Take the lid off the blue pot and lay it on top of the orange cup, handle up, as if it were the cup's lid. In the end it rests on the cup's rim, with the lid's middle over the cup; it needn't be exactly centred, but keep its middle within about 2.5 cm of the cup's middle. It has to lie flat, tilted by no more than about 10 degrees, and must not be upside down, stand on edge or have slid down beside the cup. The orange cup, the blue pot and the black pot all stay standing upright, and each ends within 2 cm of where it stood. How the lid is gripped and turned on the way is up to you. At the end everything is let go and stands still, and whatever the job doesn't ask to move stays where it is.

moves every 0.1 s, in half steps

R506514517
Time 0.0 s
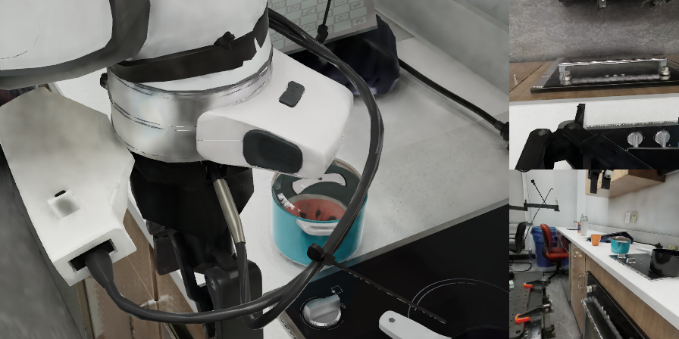C537 R490608348496600504456495590088e376529317

R511530533500502500500
R519548554500504500500
R523558571500508500500
R524564579498508500500
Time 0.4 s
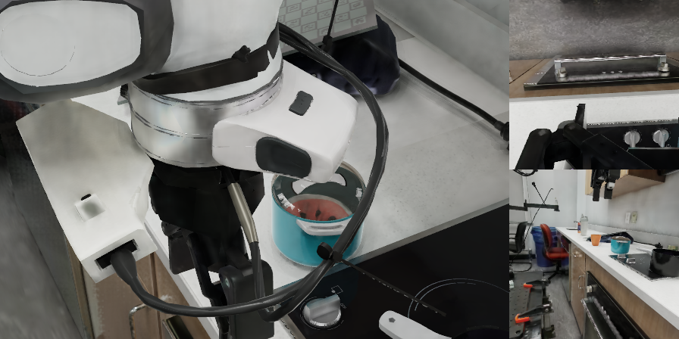C537 R492614354497600504456495590088e380528319

R526564579498510500500
R528560581500512500500
R528554583500512500500
R530546585500512500500
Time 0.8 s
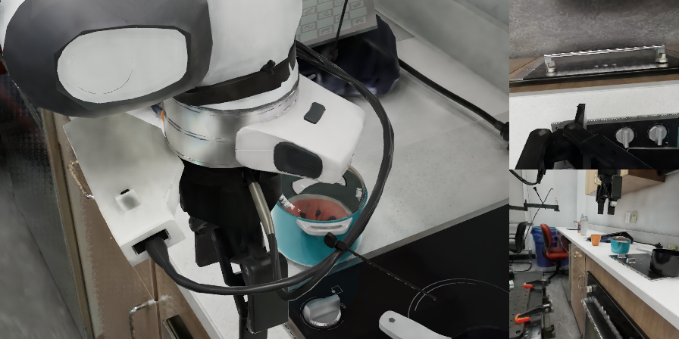C537 R496623366498600503460497591088e388527324

R531538588500512500500
R535526592500514500500
R538518596500514500500
R542512599500514500500
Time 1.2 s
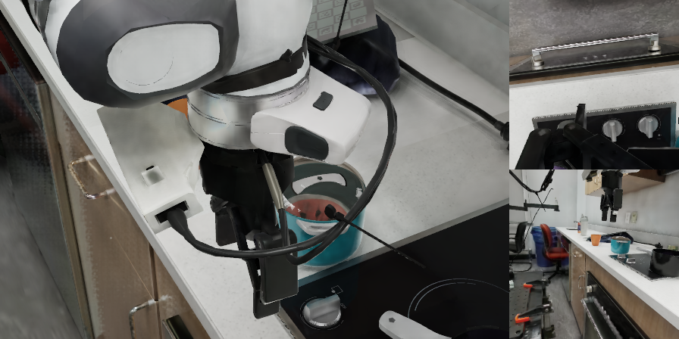C537 R499628379499600502464498593088e396526329

R542508601500514500500
R544506601500514500500
R542506601500514500500
R542506601500514502500
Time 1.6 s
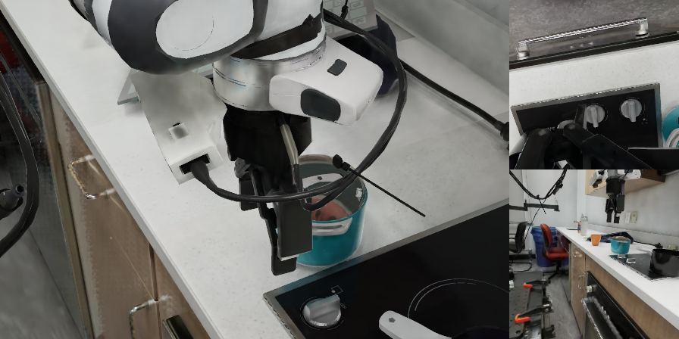C537 R504629392500600501469499595088e404526335

R542508603500514502500
R544508603500512502500
R544508603500512502500
R542508601498512502500
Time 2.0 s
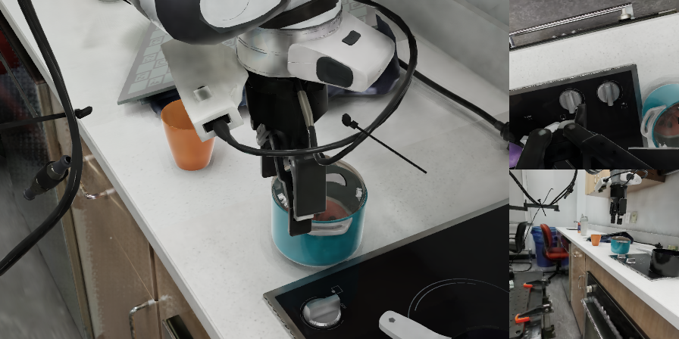C537 R509630407500600502473499596088e413529342

R542508599498512502500
R539508590496512502500
R536506582496510502500
R537506576494508501500
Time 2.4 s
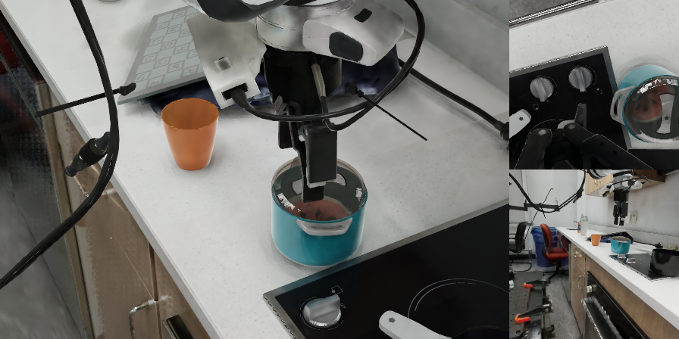C537 R513632421501600503477498597088e421532349

R533504570494508501500
R527502551494506501500
R524502543494506501500
R523500534494504501500
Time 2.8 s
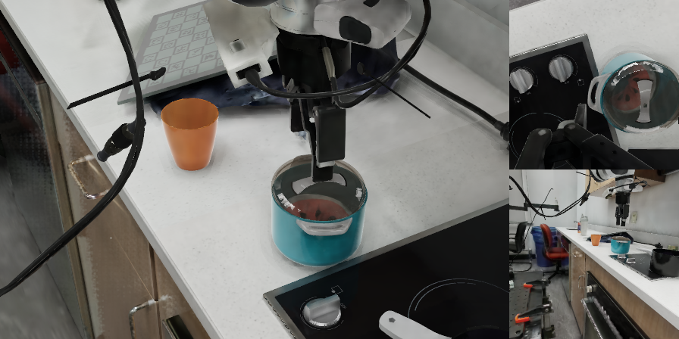C537 R516632430501600502479498598088e426535354

R519500530494504501500
R517500528494504501500
R514500523494504501500
R512500519494504501500
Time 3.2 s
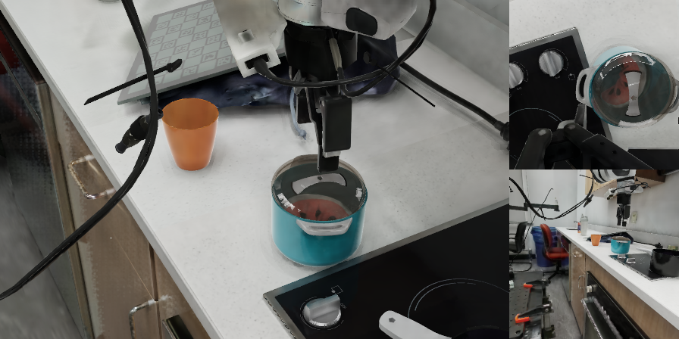C537 R518633434500600502480498598088e429537357

R512500517494502501500
R512500517
R510500517
R509498513
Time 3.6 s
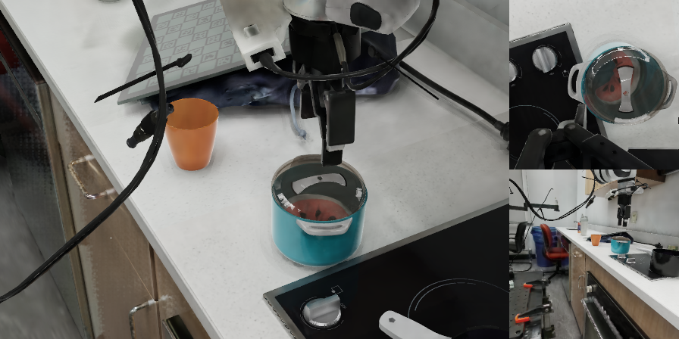C537 R519633437500600502480498598088e430539358

R505498507
R504498500
R504498498
R502498496
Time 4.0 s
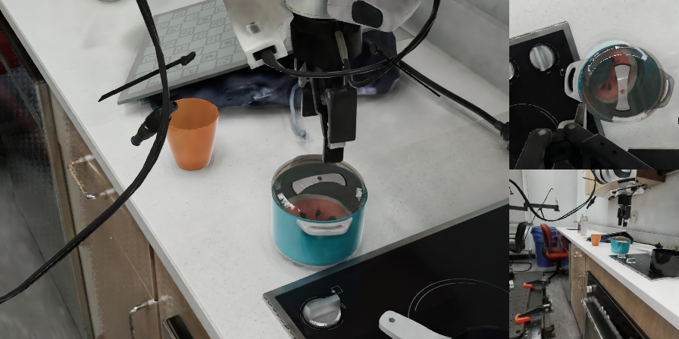C537 R520633437500600502480499598088e431540359

R502498496
hold
hold
hold
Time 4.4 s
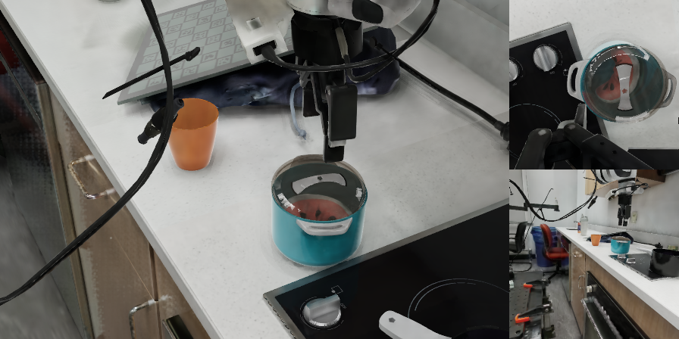C537 R520633437500600499480501598088e432540360

hold
hold
hold
hold
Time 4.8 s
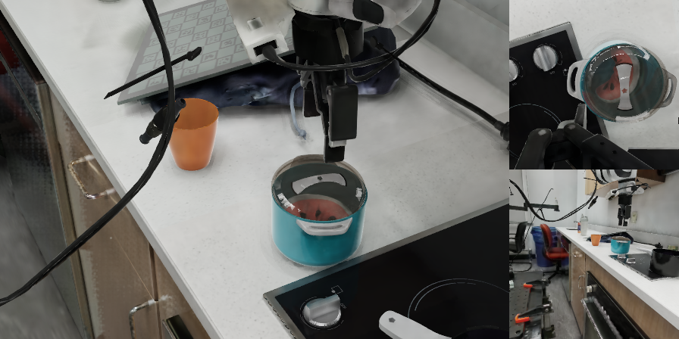C537 R520633437500600499481501598088e432540360

R500520498510496501463
R500538496518494502463
R498544496520492502466
R494548497522492502463
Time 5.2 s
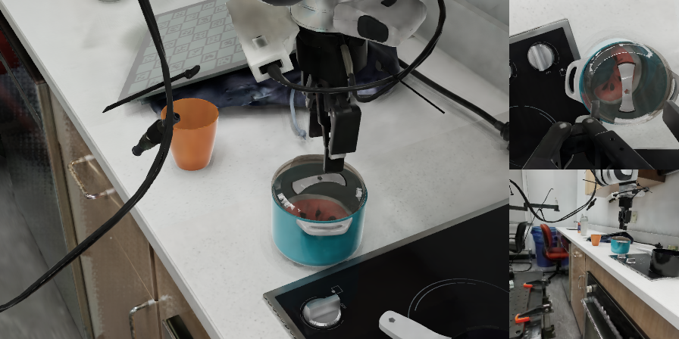C537 R521637437500600504480496598059e433540359

R492542501522490502473
R489534505520490502483
R489528505518492502494
R492520503516494502500
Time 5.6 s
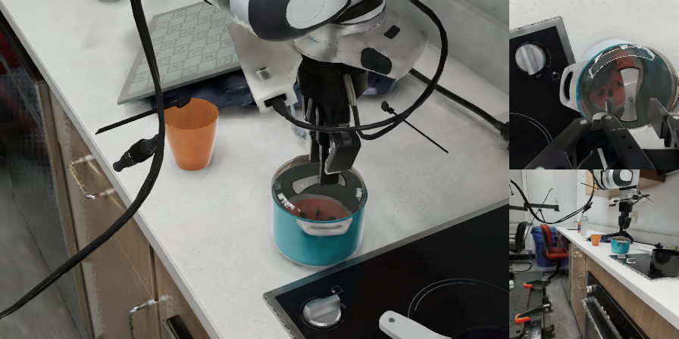C537 R521642437498599510477490597037e433540358

R492518503512494499500
R494518503510494499500
R493520505508496499500
R493520505508496499500
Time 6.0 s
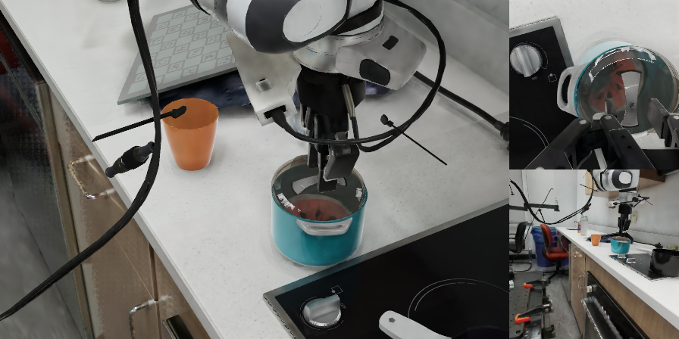C537 R520644437498599511477489597037e434540358

R494516503508496499500
R496510502508496499500
R496506502508496501500
R496504502508496501500
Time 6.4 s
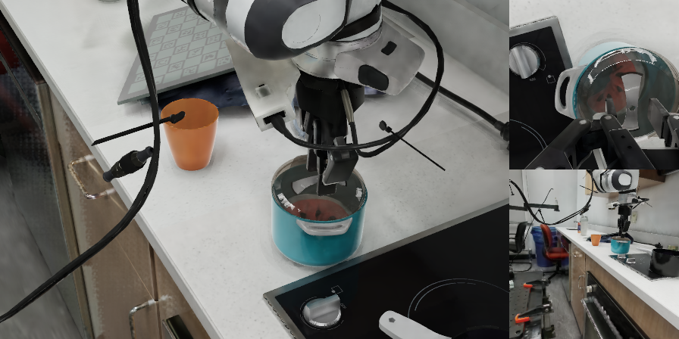C537 R520646438498599511476488596037e434541358

R496502502508498501500
R496502502508498499500
R496502500506498499500
R496502496
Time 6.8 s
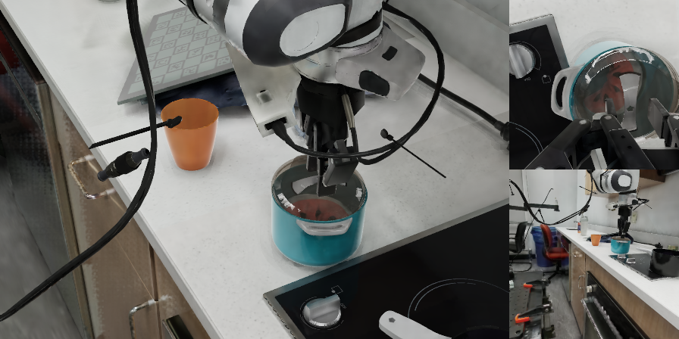C537 R520647438498599514476486596037e434541358

R494498495
R496494496
R496494496
R498494496
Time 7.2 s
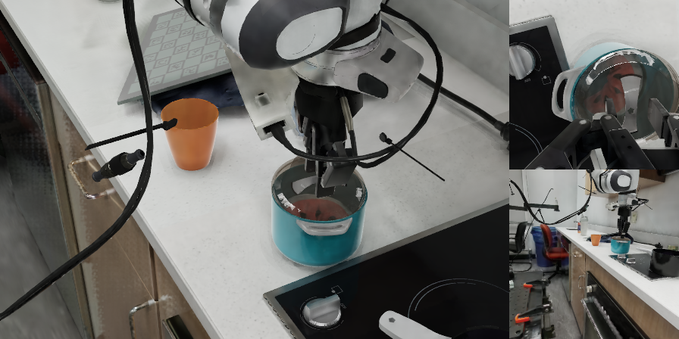C537 R520646438498599515475485596037e433540357

R498496498
hold
hold
hold
hold
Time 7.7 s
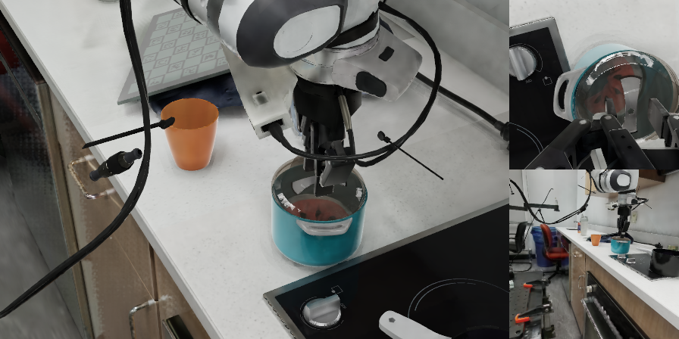C537 R519646438498599515475485596037e433540357

R502502500500500500463
R502502500500500500463
R502502500500500500466
R502500502500500500477
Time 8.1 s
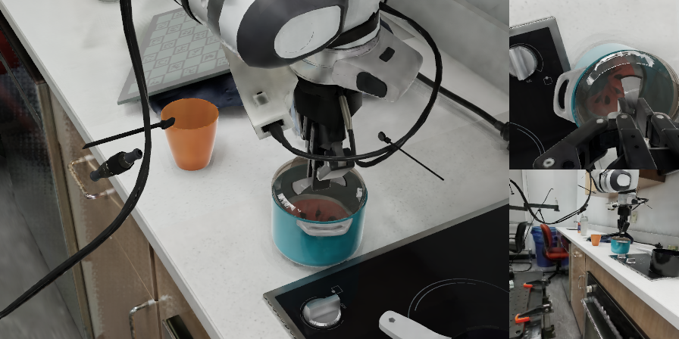C537 R520646437498599515475485596012e433540357

R502500502500500500487
R502500502500500500489
R500478502500500500489
R500456504500500500489
R488432515498500500490
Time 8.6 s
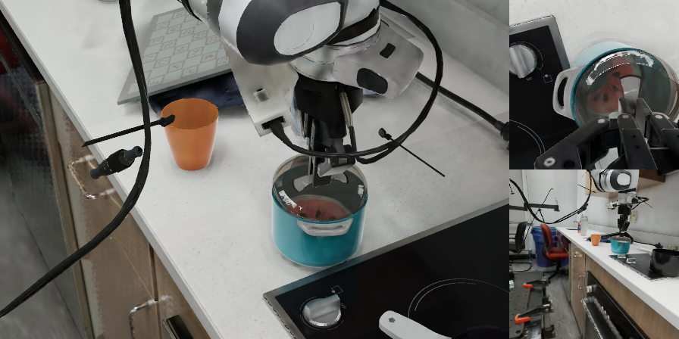C537 R520644438499599515475485596011e432539357

R475416526
R456422542494500501490
R444438553490502501490
R435462562488504501490
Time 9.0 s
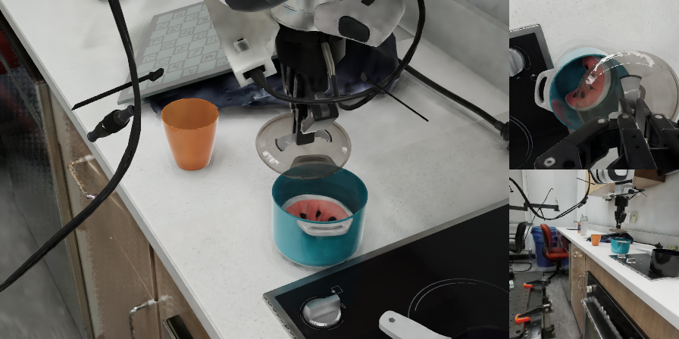C537 R514633445498599515473485595011e428537357

R435480564486504501490
R439494562484506498490
R443502563484506498490
R445508563484506498490
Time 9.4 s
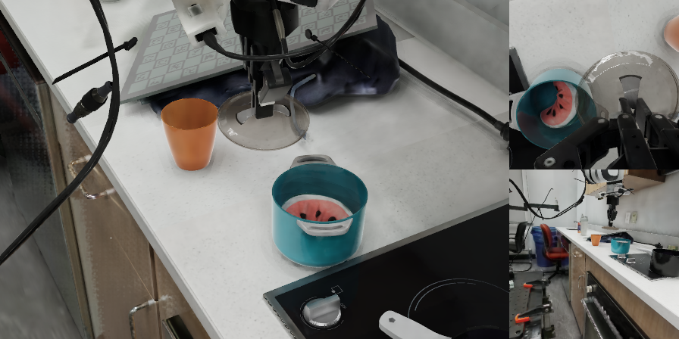C537 R502632455498599511473489596011e426537360

R449512565484506498490
R453512564484504496490
R460512560486504497490
R462510558488506497490
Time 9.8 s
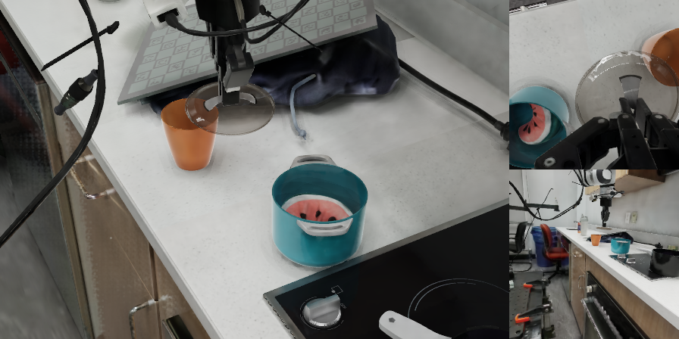C537 R492633464498600507472493596011e425539364

R468508553490506497490
R482506538490506497490
R487504533492506497490
R489504529492506497490
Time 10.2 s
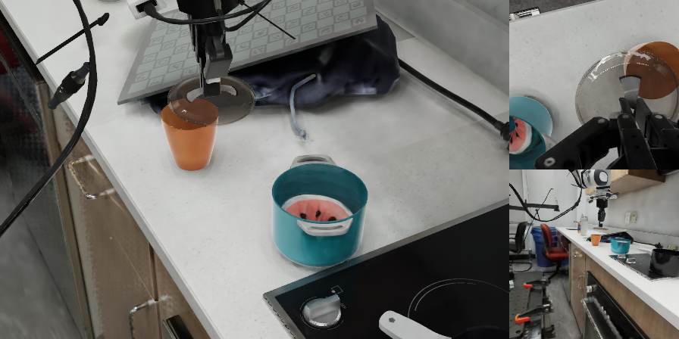C537 R487634470499600506473494596011e425541368

R489504527492506497490
R489502525492506497490
R492502521492506497490
R496502520492506497490
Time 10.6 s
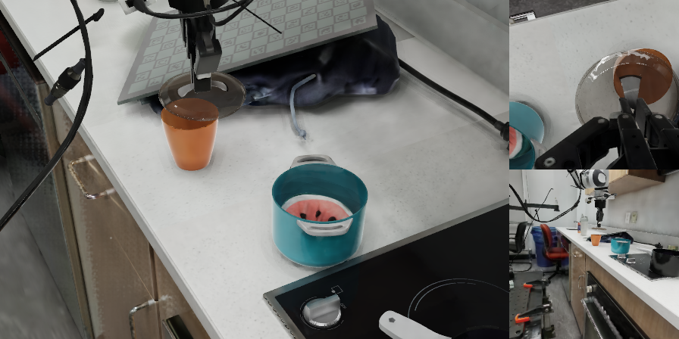C537 R484635473499600505473494596011e424542369

R496502518494504497490
R496502518494504497490
R496502518494506497490
R501502514494506497490
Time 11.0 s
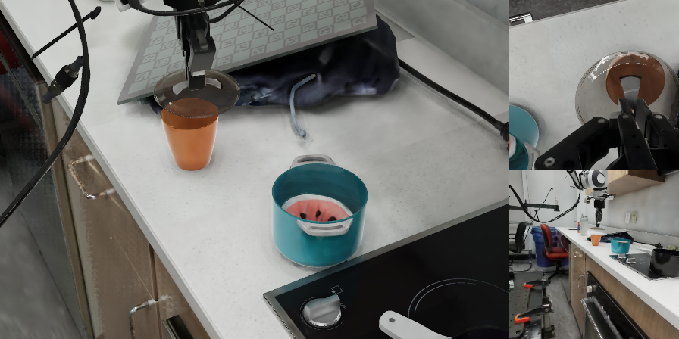C537 R482635475498600505473494596011e424542370

R505502511494506497490
R507502507492506497490
R508500505492506497490
R508500503494504497490
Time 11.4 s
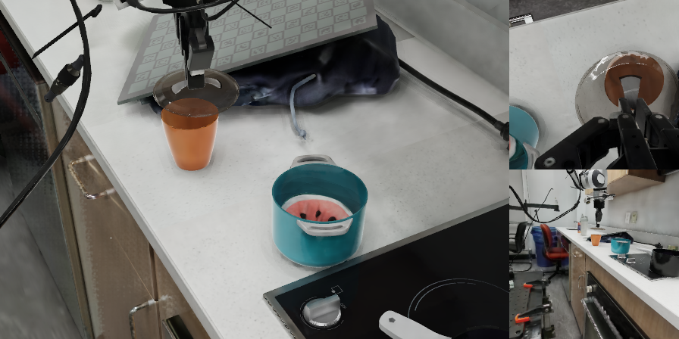C537 R482635476499600504474496596011e425543371

R506500505496504498490
R506502503
R504502500
hold
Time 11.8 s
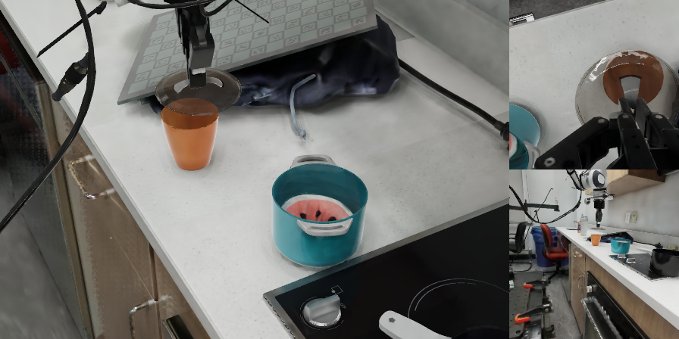C537 R483636477500600503475497597011e425544372

hold
hold
hold
hold
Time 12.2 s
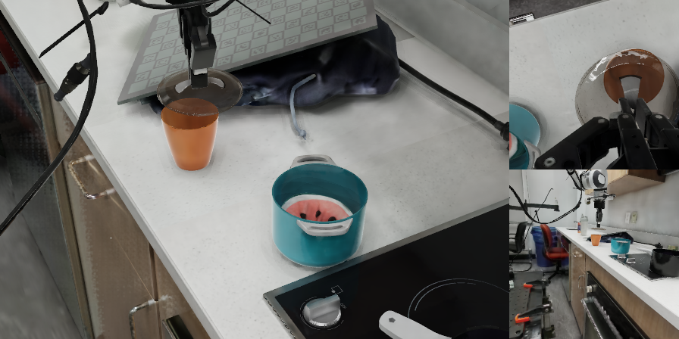C537 R483636477500600503475497597011e426544372

hold
R488514503
R479528506
R477532508
R483540506
R489538505
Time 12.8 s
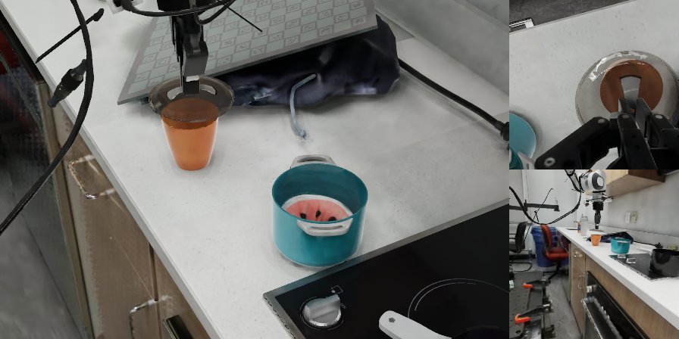C537 R480639477498600502475498597011e426545373

R496536504
R498532504
R498524504
R498522504
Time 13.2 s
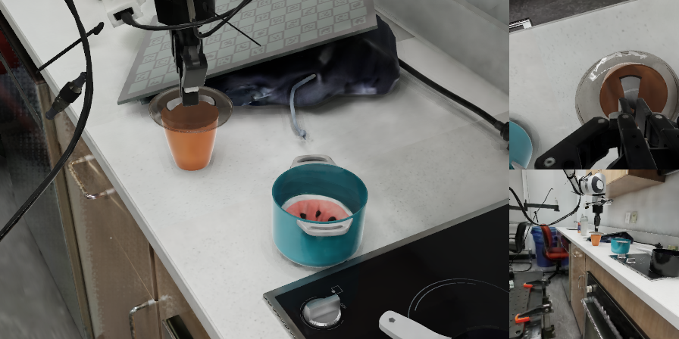C537 R480643478498600502475498597011e426545374

R498522504
R498524502
R498522502
R498518502
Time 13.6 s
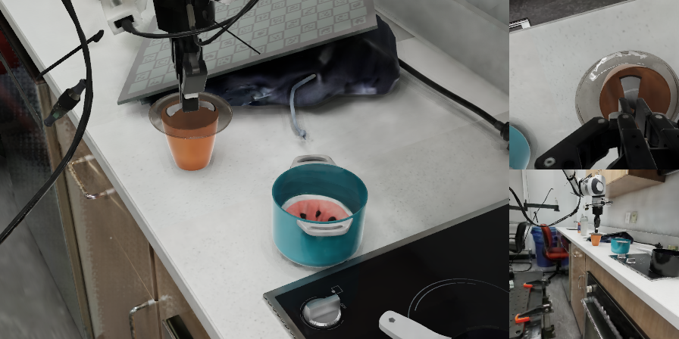C537 R480645478498600502475498597011e427546374

R498512502
R500508502
R500506502
R498506500
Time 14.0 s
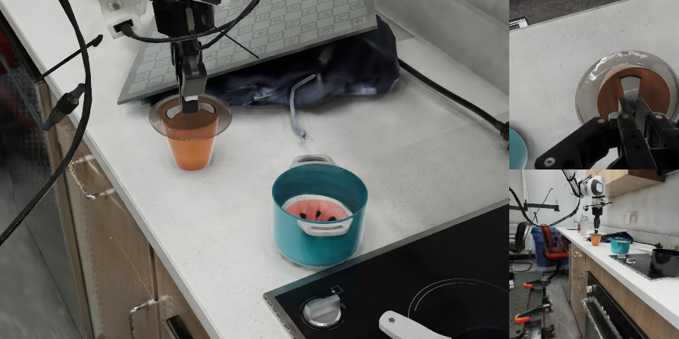C537 R479647478499600503475497597011e427546374

hold
R500500496
R501498494
R501498494
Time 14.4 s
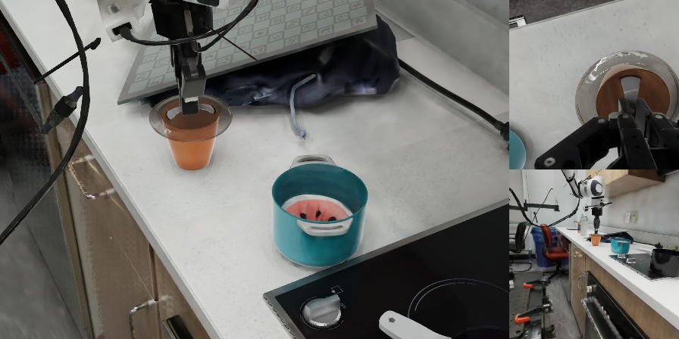C537 R480647479500600503475497597011e426546375

R501498494
R500498496
hold
hold
